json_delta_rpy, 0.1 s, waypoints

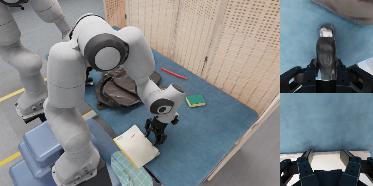R 316 -375 21, -42 3 -91, -9 -100 1, 54. L 270 215 43, -27 16 -95, -52 -86 0, 26. Camera -67 -737 942, 44 52 -73, 76 -65 0

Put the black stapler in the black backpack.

{"right": {"position": {"x": 6.6, "y": 6.0, "z": 33.2}, "rotation": {"roll": 0.4, "pitch": -0.3, "yaw": -1.4}, "grip": 0.59}, "left": {"position": {"x": 0.3, "y": -0.3, "z": 0.0}, "rotation": {"roll": 0.1, "pitch": 0.1, "yaw": 0.7}, "grip": 0.00}}
